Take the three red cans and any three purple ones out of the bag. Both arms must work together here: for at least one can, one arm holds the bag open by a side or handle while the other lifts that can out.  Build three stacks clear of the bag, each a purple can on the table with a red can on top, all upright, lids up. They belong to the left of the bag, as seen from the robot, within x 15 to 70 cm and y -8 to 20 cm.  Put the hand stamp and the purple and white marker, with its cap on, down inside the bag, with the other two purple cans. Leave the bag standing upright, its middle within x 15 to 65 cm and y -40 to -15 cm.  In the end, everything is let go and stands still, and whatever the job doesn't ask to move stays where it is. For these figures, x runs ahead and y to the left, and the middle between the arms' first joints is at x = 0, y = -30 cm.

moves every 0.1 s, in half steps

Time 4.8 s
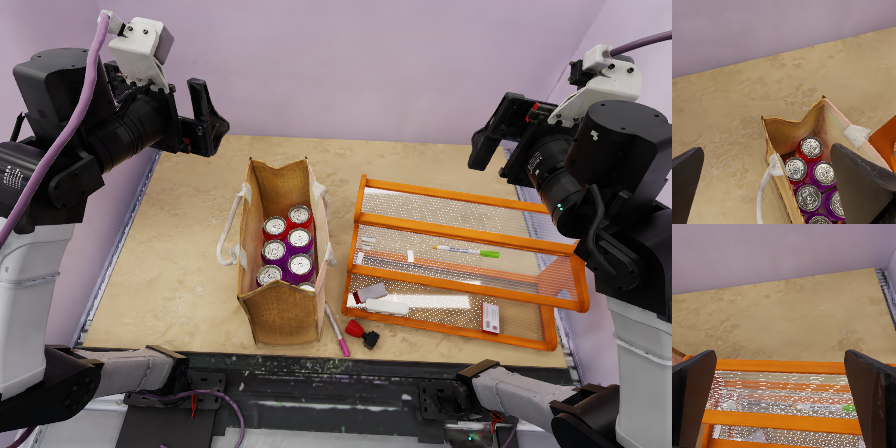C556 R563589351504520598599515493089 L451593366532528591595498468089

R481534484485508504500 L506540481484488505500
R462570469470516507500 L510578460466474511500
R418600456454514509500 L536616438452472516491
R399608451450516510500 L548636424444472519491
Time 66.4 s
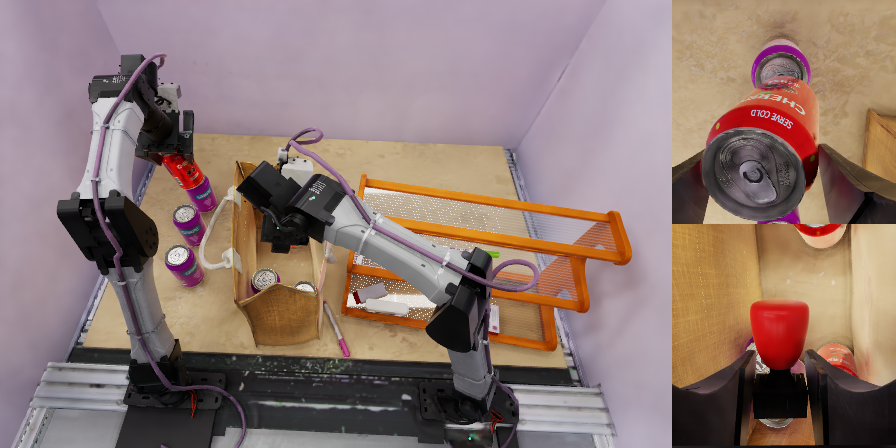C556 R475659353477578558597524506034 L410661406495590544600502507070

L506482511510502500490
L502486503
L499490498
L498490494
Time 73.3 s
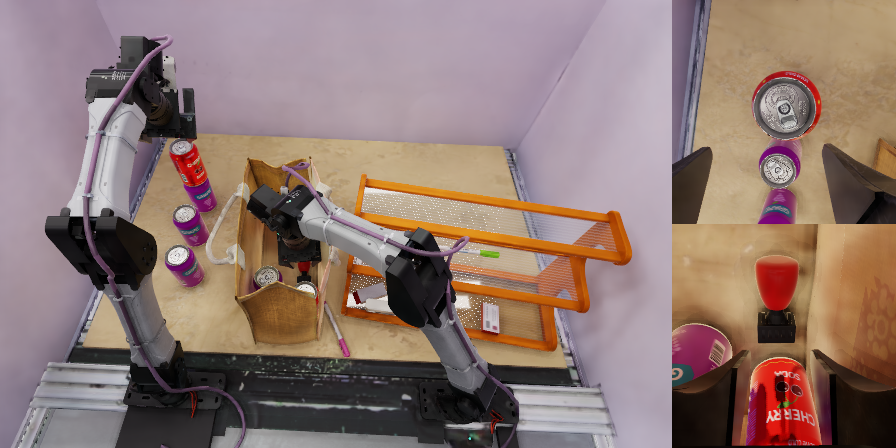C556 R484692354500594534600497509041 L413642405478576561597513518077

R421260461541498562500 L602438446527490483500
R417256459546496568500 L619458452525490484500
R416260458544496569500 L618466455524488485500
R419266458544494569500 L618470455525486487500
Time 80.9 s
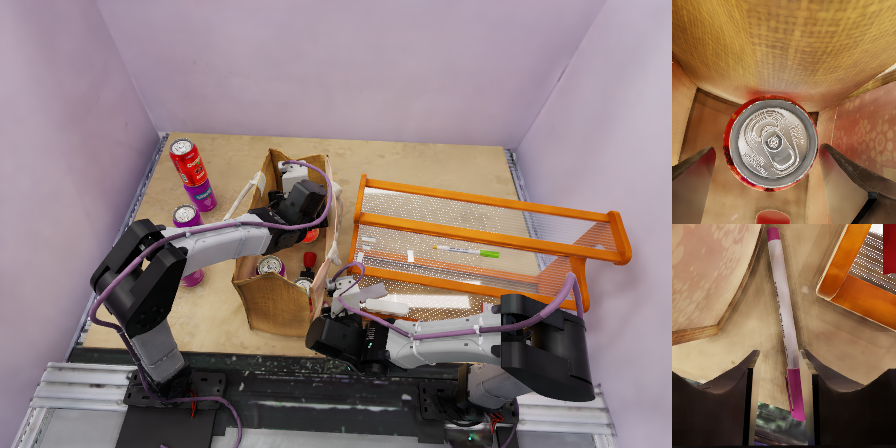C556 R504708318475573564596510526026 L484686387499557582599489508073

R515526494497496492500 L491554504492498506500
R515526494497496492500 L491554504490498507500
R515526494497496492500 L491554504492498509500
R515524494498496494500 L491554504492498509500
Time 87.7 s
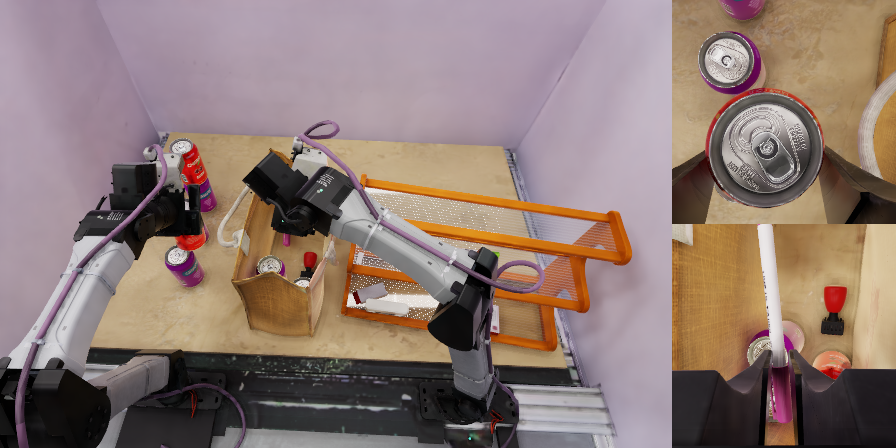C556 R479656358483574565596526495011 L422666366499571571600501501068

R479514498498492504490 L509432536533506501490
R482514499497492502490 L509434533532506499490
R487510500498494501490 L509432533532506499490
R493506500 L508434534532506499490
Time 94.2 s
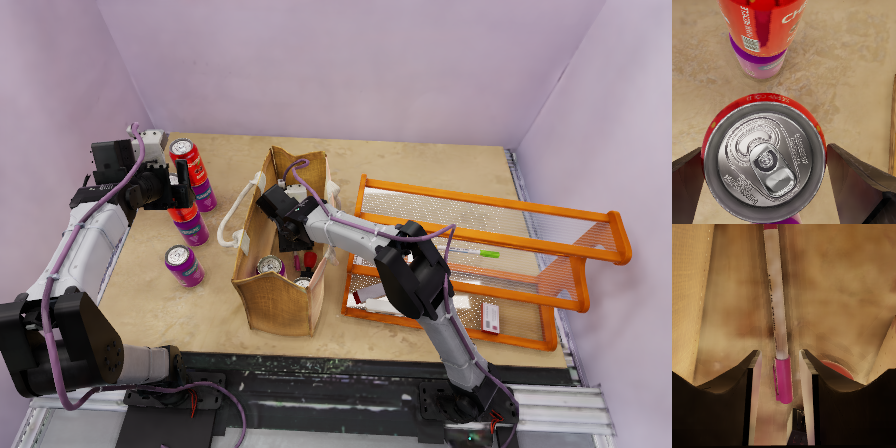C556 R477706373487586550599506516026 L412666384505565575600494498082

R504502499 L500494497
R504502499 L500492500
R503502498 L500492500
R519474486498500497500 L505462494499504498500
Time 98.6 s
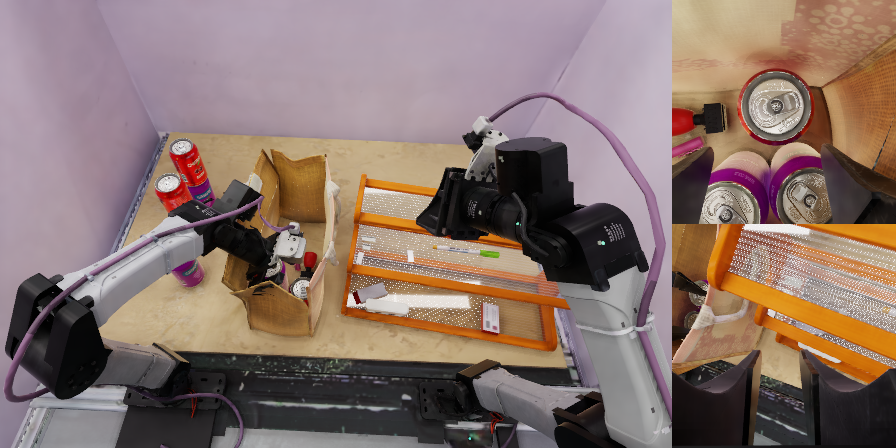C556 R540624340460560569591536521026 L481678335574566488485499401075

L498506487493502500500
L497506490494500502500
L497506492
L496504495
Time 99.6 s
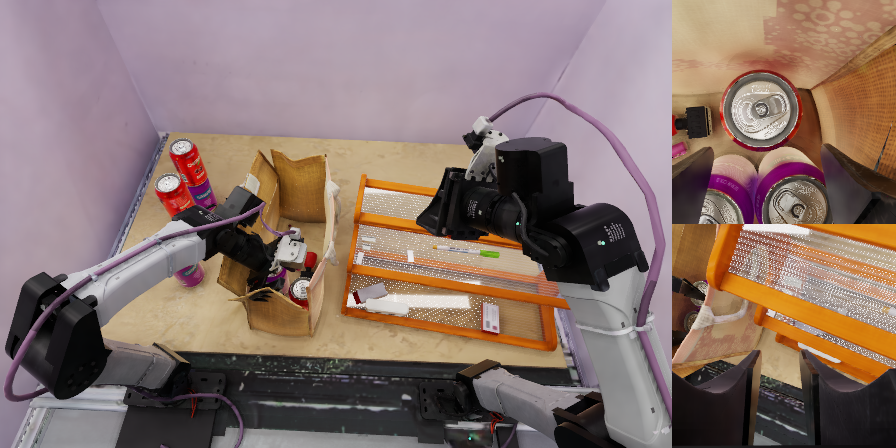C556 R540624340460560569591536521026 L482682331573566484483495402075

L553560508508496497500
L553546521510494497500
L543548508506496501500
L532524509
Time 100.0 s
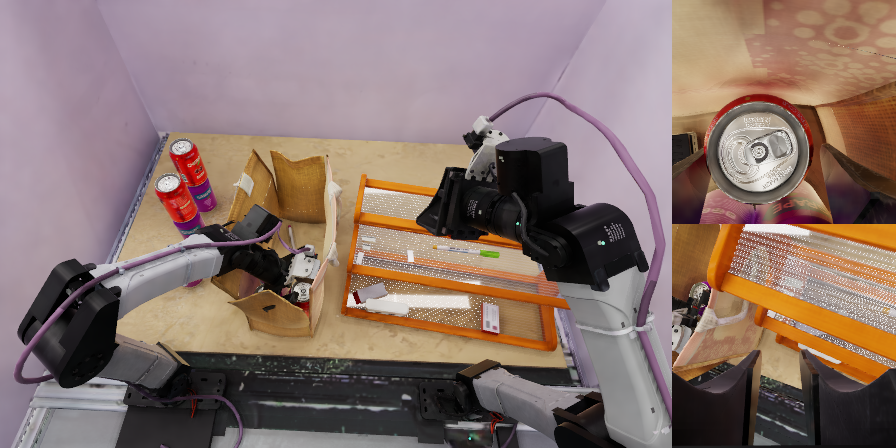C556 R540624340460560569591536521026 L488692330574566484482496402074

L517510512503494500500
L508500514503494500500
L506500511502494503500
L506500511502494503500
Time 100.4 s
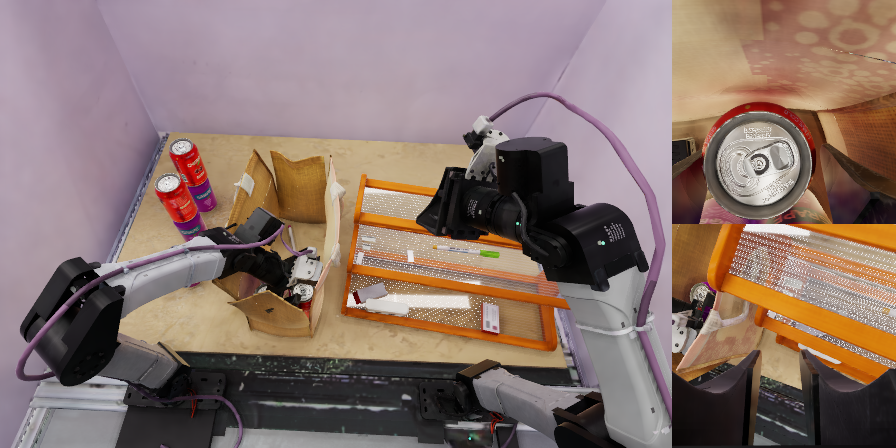C556 R540624340460560569591536521026 L489692329574566484482496402074

L504500512502494503500
L504500512502494503500
L503498510
L503498510
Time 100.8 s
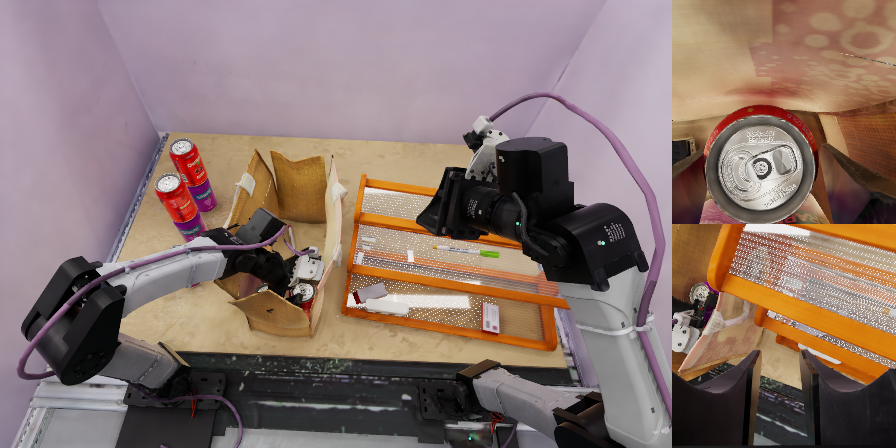C556 R540624340460560569591536521026 L489693330573566485484496401074

L502496509
L502496509
L500496507
L500496507
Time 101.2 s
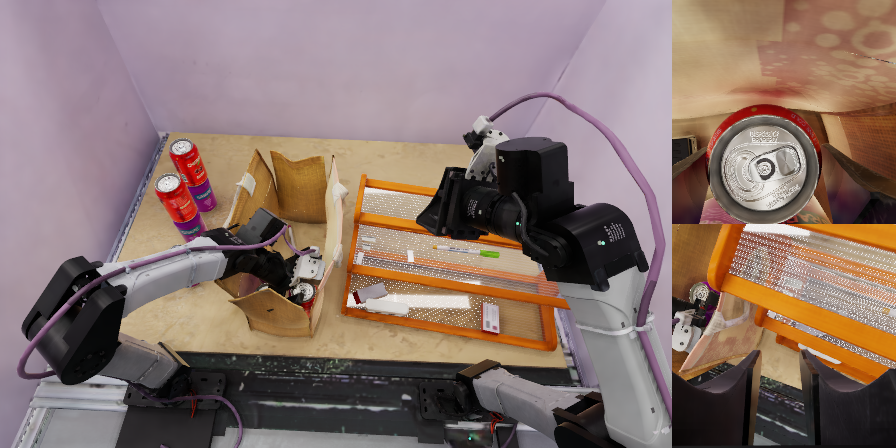C556 R540624340460560569591536521026 L489693330573567486485496401074

L501494504
L501494504
L501494504
L502494503
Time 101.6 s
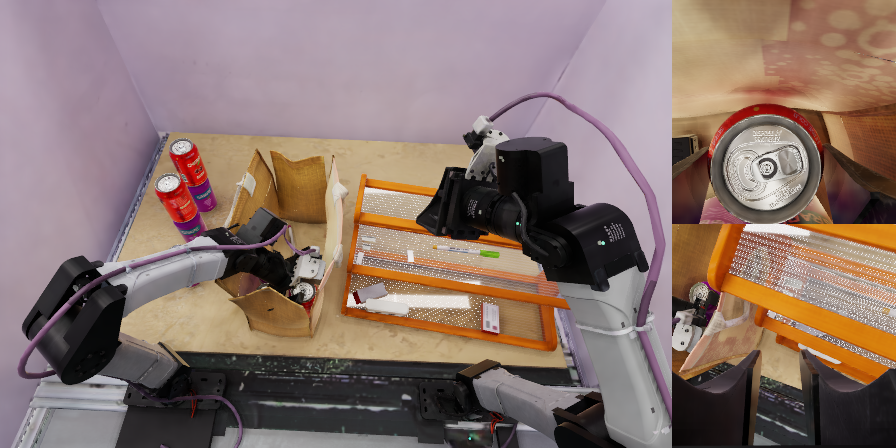C556 R540624340460560569591536521026 L489693331573567486485496401074

L501494502
L501494502
L501494502
L501494502
L503494500
L503496500
L503496500
L503496500
L503496500500502497476
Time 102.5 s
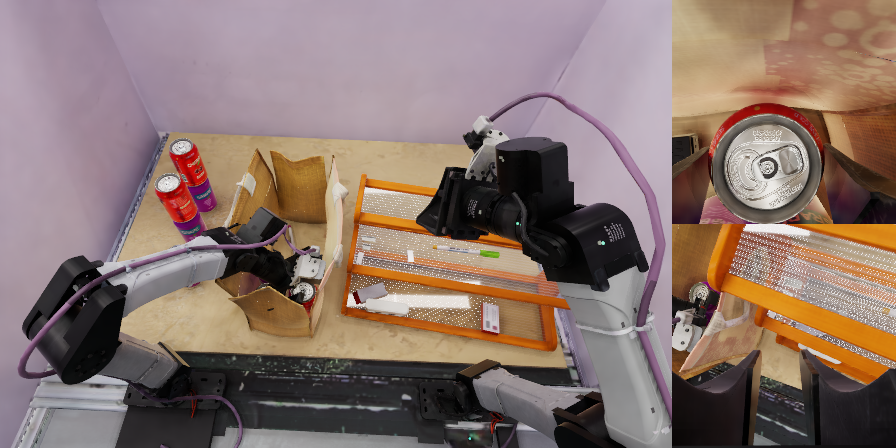C556 R540624340460560569591536521026 L489693330572568486485496401071

L503496500500502497476
L503496500500502497483
L504496502502502496484
L504496502502502496484
L503498500
L498474501500502500490
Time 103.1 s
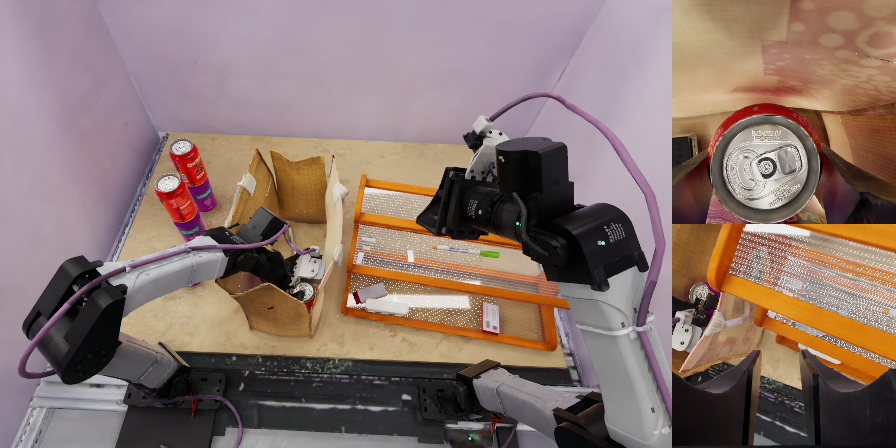C556 R540624340460560569591536521026 L489693330572568486485495401067

L494452499498500501490
L494420505
L497396512
L498378511
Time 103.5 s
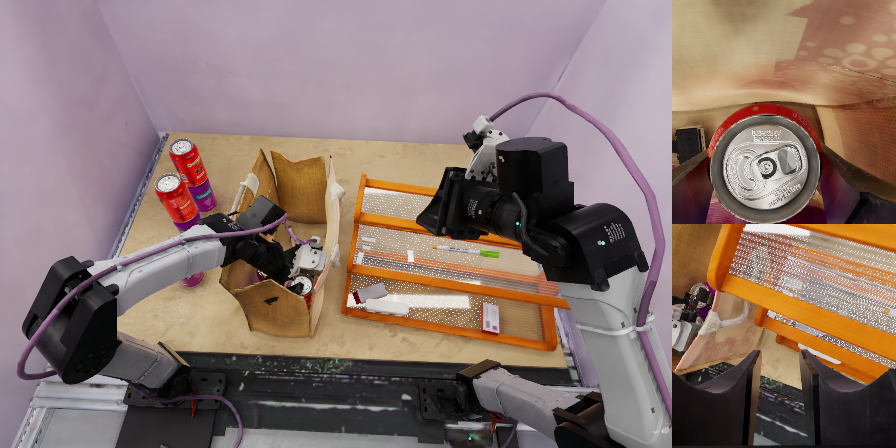C556 R540624340460560569591536521026 L488685332570569484485493401067

L499372506
L496372495500498497490
L494374489
L489362498497484500490
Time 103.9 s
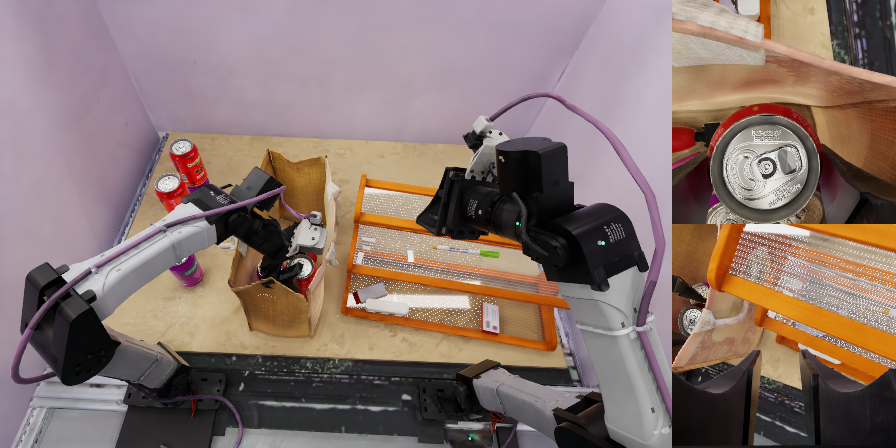C556 R540624340460560569591536521026 L488668333570569484485494401067

L484354505496472501490
L477338520495452504490
L469334533494434505490
L459334543495422506490
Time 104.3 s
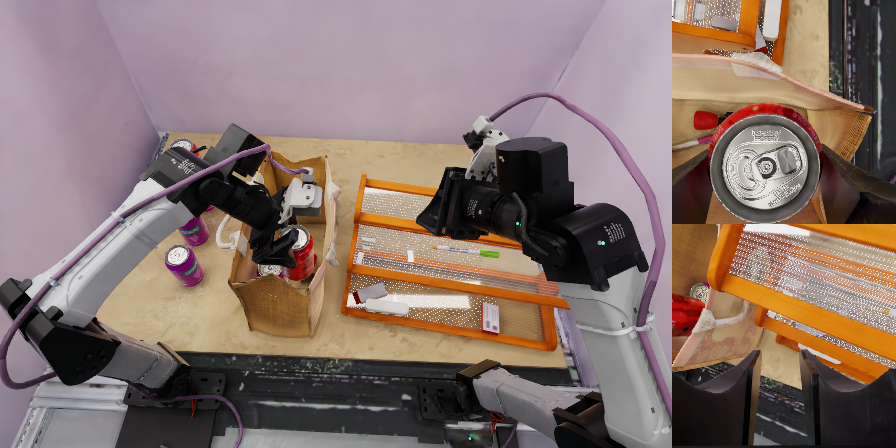C556 R540624340460560569591536521026 L487642336573569498502495400067

L455342551495416504490
L432374553497412502490
L413400550498408501490
L380440537500406500490
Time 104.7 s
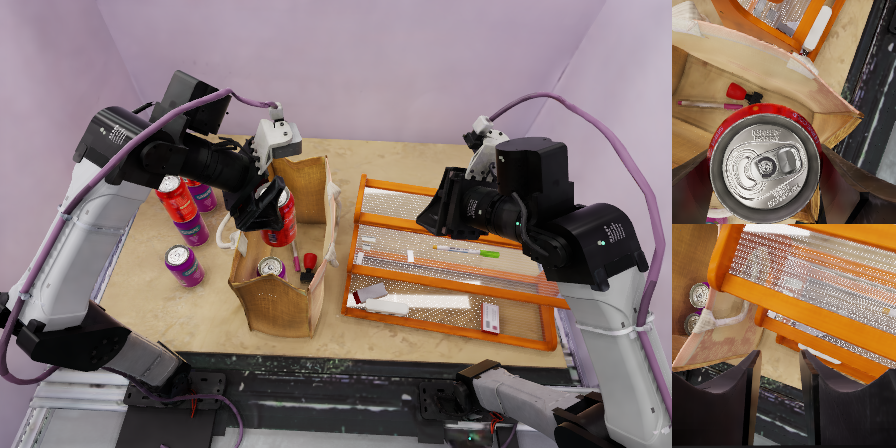C556 R540624340460560569591536521026 L478622342568569524537495407067

L363460527503406500490
L349470518508406497490
L343472510510408497490
L344474511513410498490
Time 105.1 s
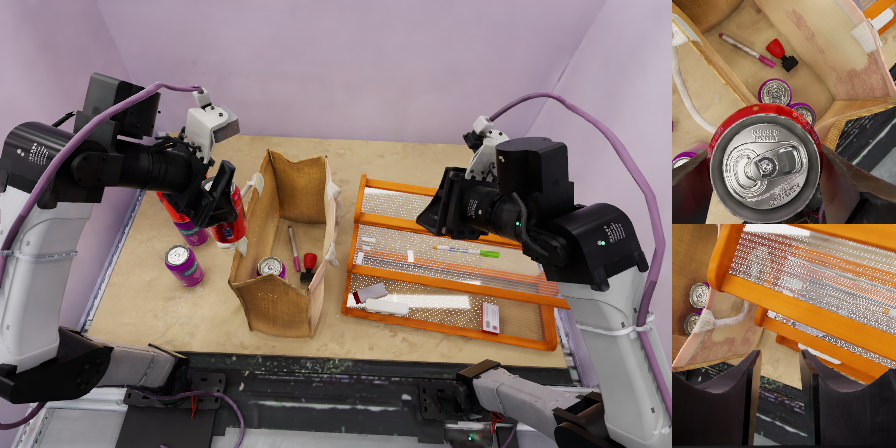C556 R540624340460560569591536521026 L455619343551571548573495431067

L347478519513412498490
L348492531516414498490
L346500537520414500490
L363540537524426502490
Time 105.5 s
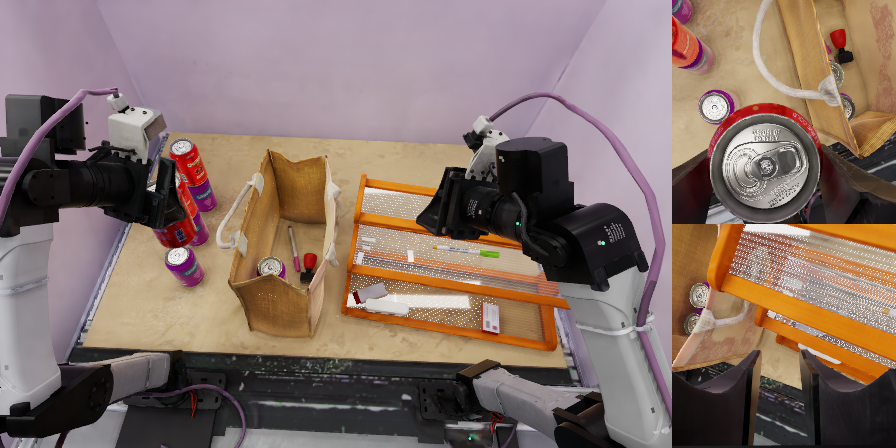C556 R540624340460560569591536521026 L432623343526573563594494468067

L384566542530440507490
L421600541532462509490
L448608541533476511490
L466594548534486512490
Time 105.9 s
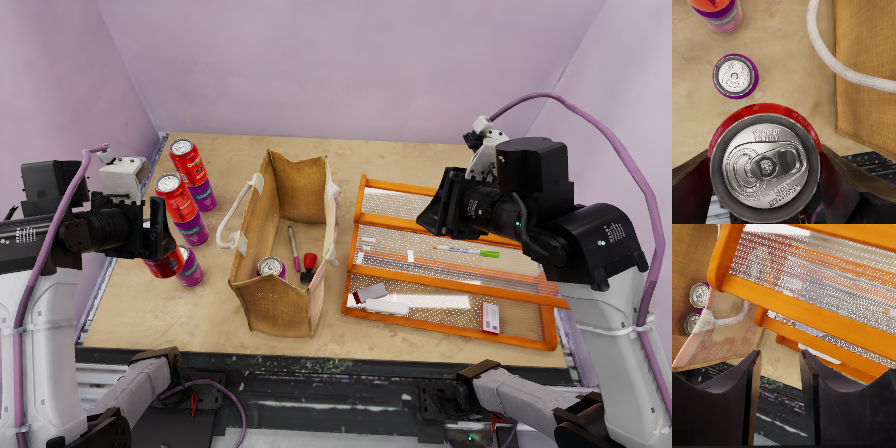C556 R540624340460560569591536521026 L422647339514575564599493486067

L470578550532490513490
L471548549531492512490
L470532547528492511490
L472502546527492513490
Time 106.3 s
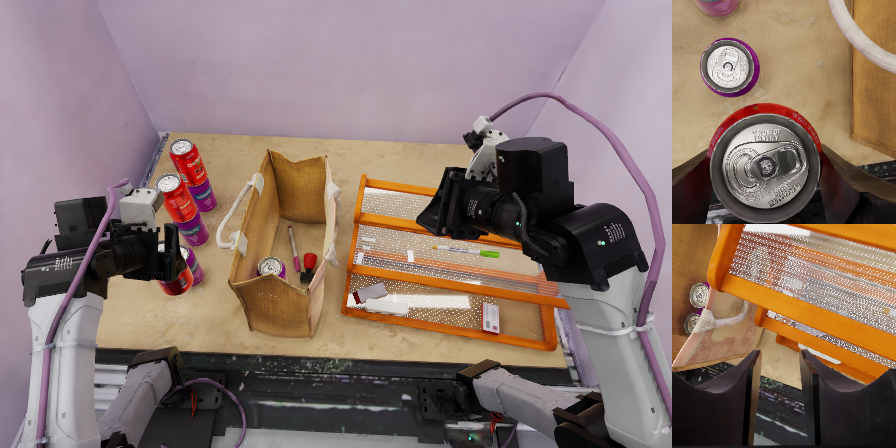C556 R540624340460560569591536521026 L422662338513576564599494486067

L476482545528492511490
L479468546528494511490
L478468544527492510490
L480472540524492509490
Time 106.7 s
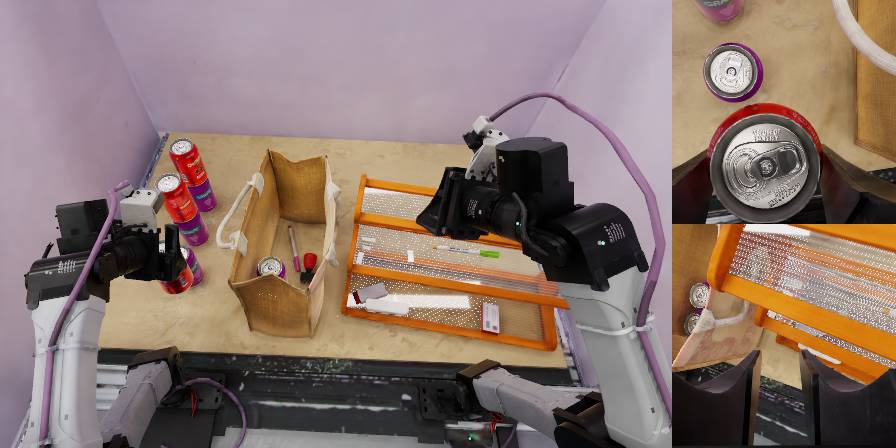C556 R540624340460560569591536521026 L421662339513574566599495486067

L480474537522492509490
L482474536522494509490
L484474532518494507490
L489478528516496505490
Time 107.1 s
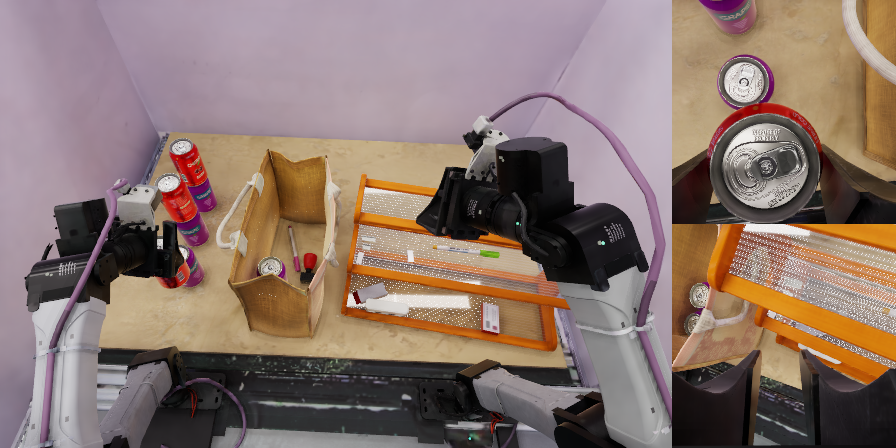C556 R540624340460560569591536521026 L419661342509571570599499488067

L491484522512498503490
L496488515508498501490
L499492508
L502496503
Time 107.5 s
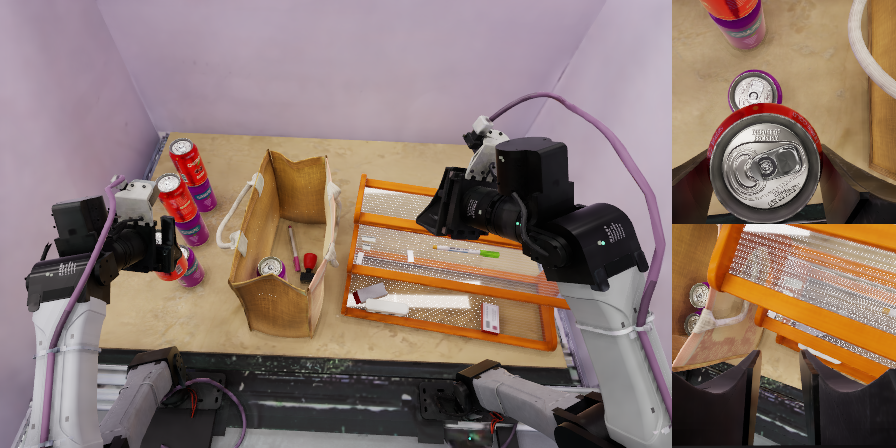C556 R540624340460560569591536521026 L418659344507568573599501489067

hold
hold
hold
L495502524
L488502551498502497490
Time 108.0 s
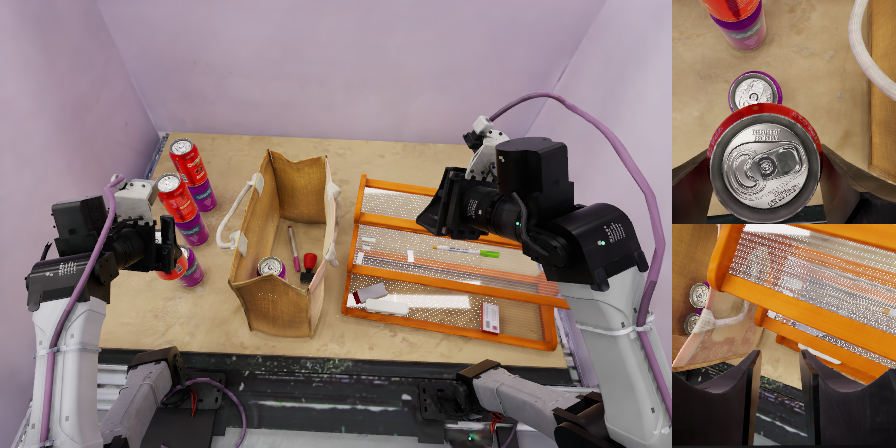C556 R540624340460560569591536521026 L418659345507568573599501490067

L482508570495502496490
L480506580495502496490
L485502561
L491494539506502498490
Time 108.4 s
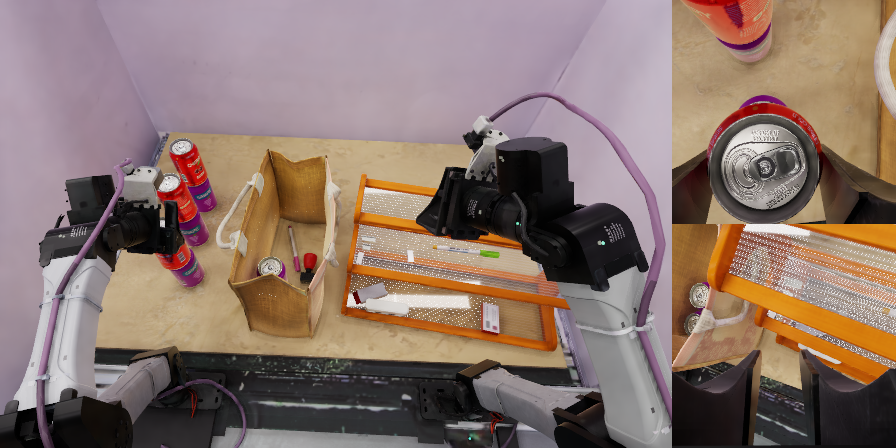C556 R540624340460560569591536521026 L416664355508573568599498490067

L498498514
L501504504
L501512502
L503518498
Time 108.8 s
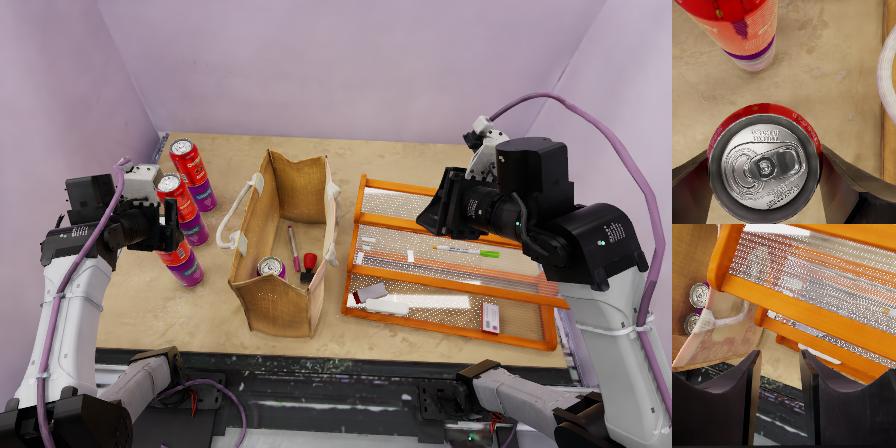C556 R540624340460560569591536521026 L415664356508571570600499490067

L502514496
L504508495
L504510492
L504508492495502496490
L504510492495502496490
L504508492495502496490
L504508492496502498490
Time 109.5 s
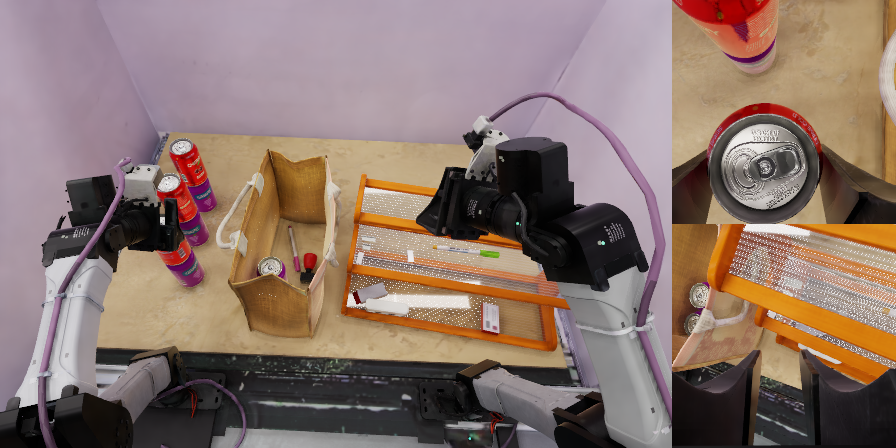C556 R540624340460560569591536521026 L415664357508570571600499490067

L504508492496502498490
L504508492
L504508492
L504508492
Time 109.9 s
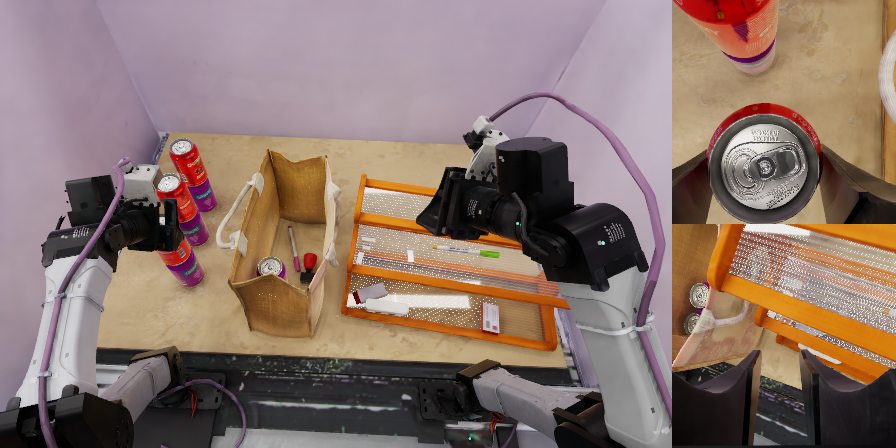C556 R540624340460560569591536521026 L415664357508570571600498490067

L504508492
L504508492
L502508493
L502508493
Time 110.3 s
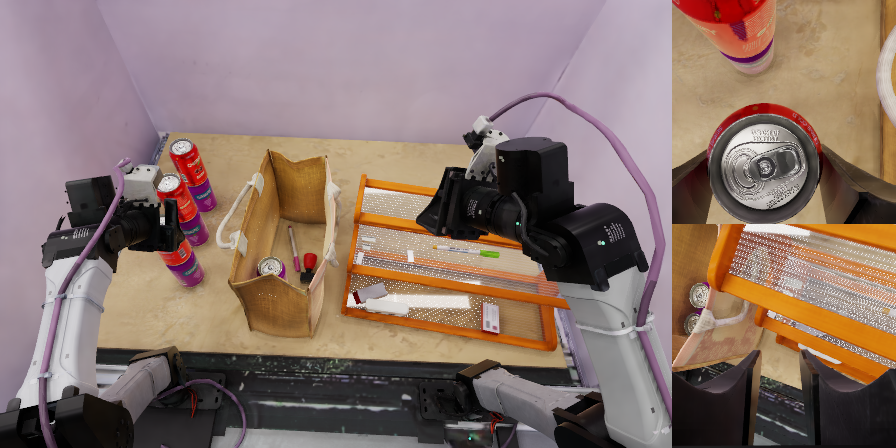C556 R540624340460560569591536521026 L415664357509570571599498490067

L501508494
L501508494
L501508494
L501508494
L501508494
L501506494
L501506494
L499506496
L499506496
L499506496
L501506494494500499517
L499506496496500501517
L499506496497500500515
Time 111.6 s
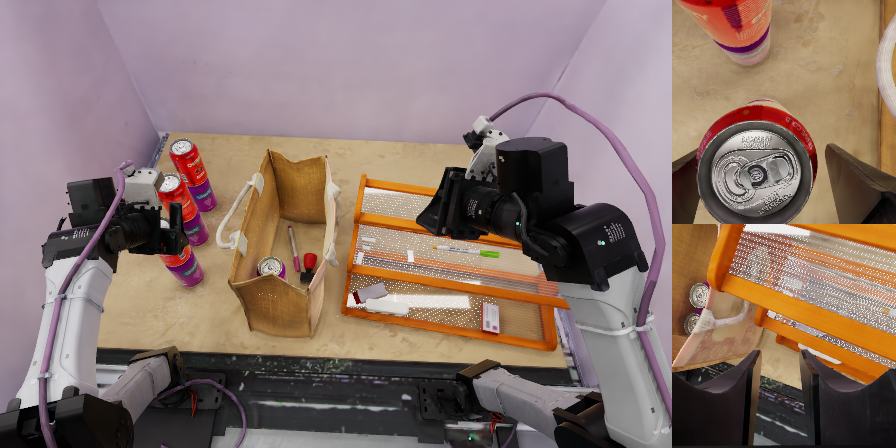C556 R540624340460560569591536521026 L416666355510573568599497490082

L498496507
L495490514506500501500
L495488514507500502500
L495488514507500502500
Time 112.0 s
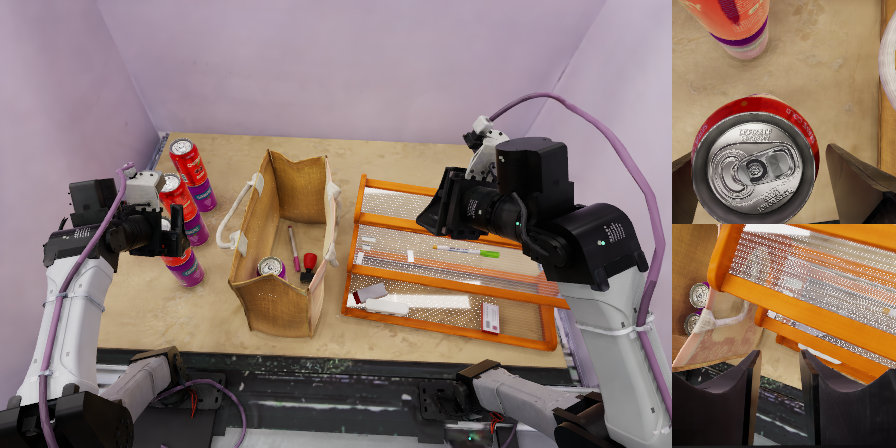C556 R540624340460560569591536521026 L416667354510574567599496489082

L499456508506502501500
L501426502503502498500
L496380498
L491358492500504497500
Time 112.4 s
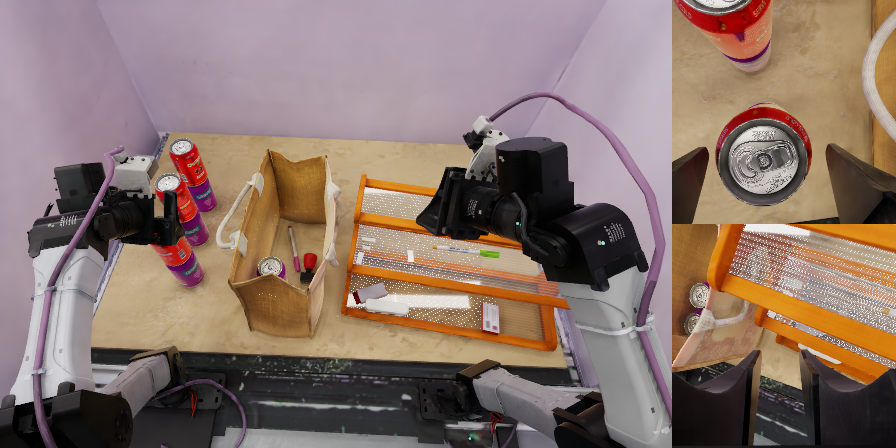C556 R540624340460560569591536521026 L415655357510571570599497489082

L477366490
L470386487493504498500
L469420488493502498500
L474440489496500498500
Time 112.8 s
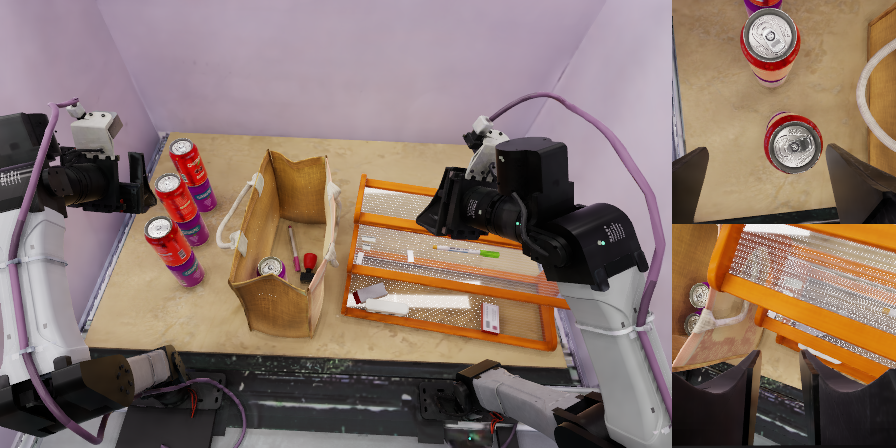C556 R540624340460560569591536521026 L408635359508569572599499490082

L492468486
L502484486
L508496487495502496500
L506498488
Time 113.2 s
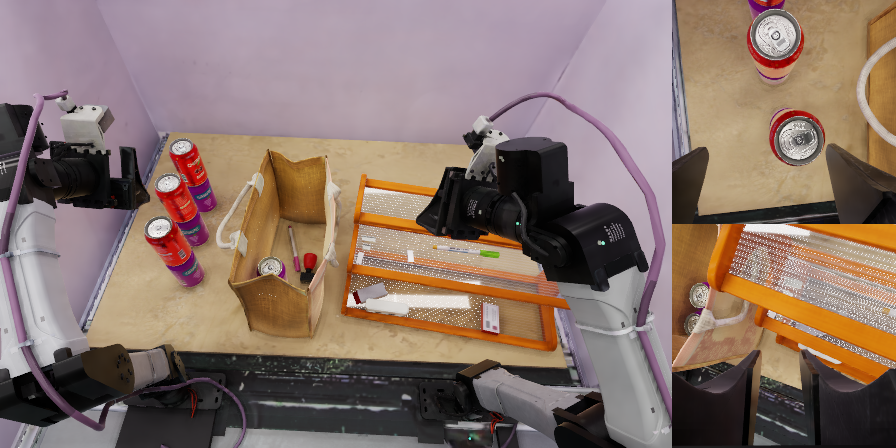C556 R540624340460560569591536521026 L407633358509570571599498490082

L504496492
L504494492
L504492495
L502494496
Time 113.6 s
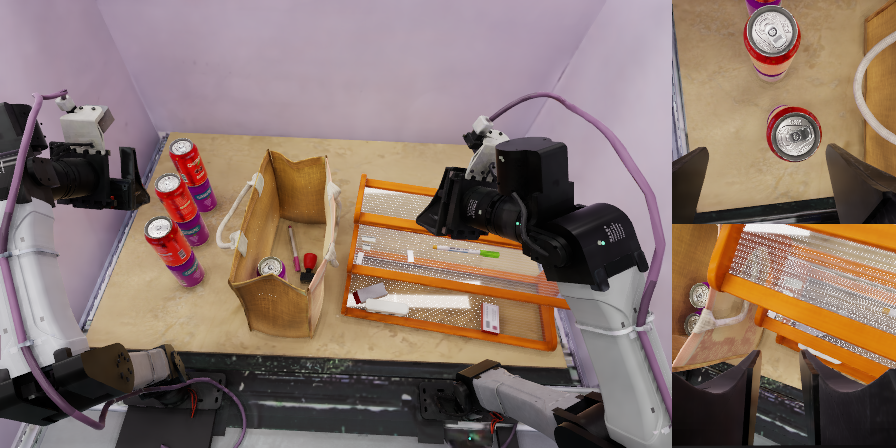C556 R540624340460560569591536521026 L408632357509570571599498489082

hold
hold
hold
hold
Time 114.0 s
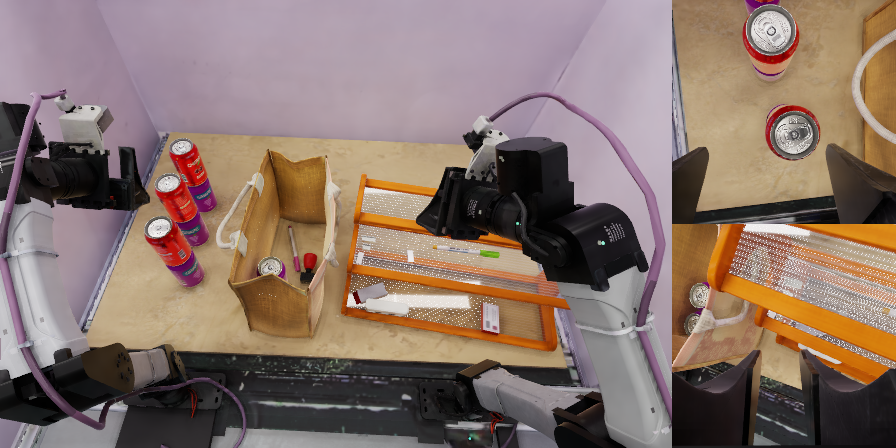C556 R540624340460560569591536521026 L408632357510570570599497489082

hold
hold
hold
hold
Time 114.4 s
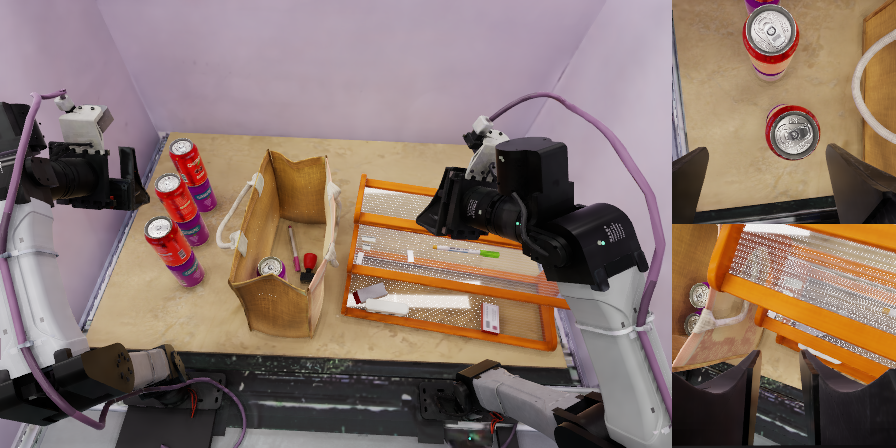C556 R540624340460560569591536521026 L408632357510570570599497489082

hold
hold
hold
hold
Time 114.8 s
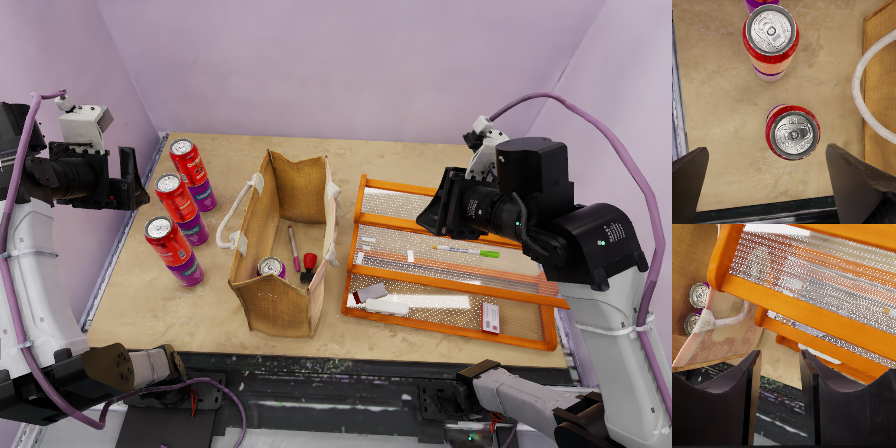C556 R540624340460560569591536521026 L408632357510570570599497489082

hold
hold
hold
hold
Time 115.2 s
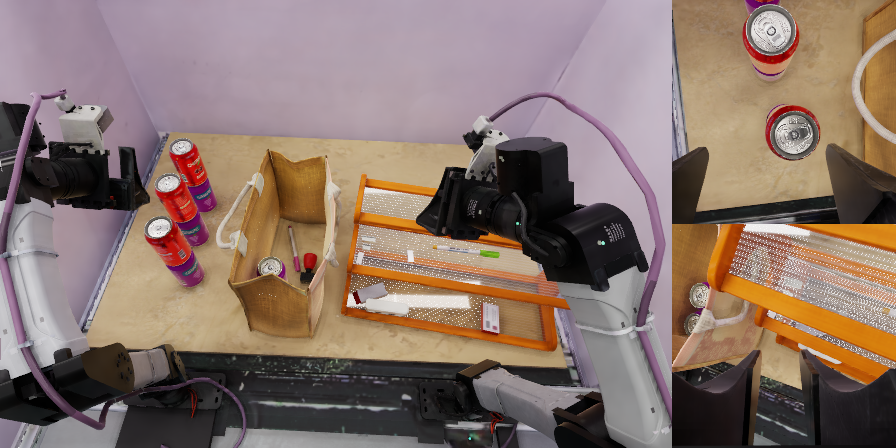C556 R540624340460560569591536521026 L408632357510570570599497489082

done
